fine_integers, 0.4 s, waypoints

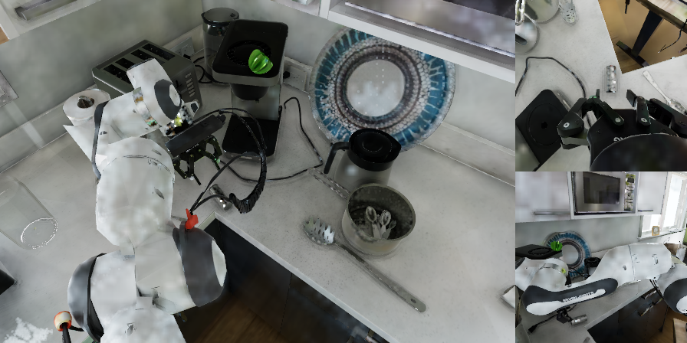R 664 183 80, -17 -42 -89, -71 68 -18, 64. Camera 119 -63 823, 62 12 -78, 18 -98 0
66445,18327,8027,10363,-25752,4717,6433

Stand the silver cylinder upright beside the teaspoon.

65045,15731,2105,10509,-25776,4594,6384
